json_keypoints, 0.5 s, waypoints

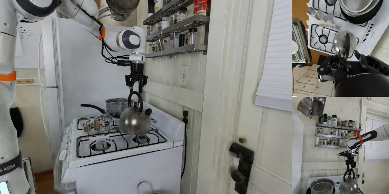R 596 62 255, -3 1 -100, 100 1 -3, 60. Camera 67 -654 390, 63 75 -18, 77 -64 2
{"arm": {"points": [599.4, 60.5, 374.6, 556.3, 61.5, 255.7, 636.2, 62.0, 253.6]}}

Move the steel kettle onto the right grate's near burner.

{"arm": {"points": [595.9, 59.9, 371.9, 555.4, 58.9, 252.1, 635.7, 60.0, 251.8]}}
